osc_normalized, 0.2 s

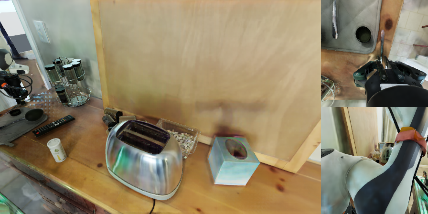R 393 450 18, -3 6 -100, -22 97 7, 19. Camera 81 -555 536, 74 34 -57, 45 -89 5

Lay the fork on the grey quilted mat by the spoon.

[-0.002, -0.003, -0.002, 0.000, 0.000, 0.000, 0.54]
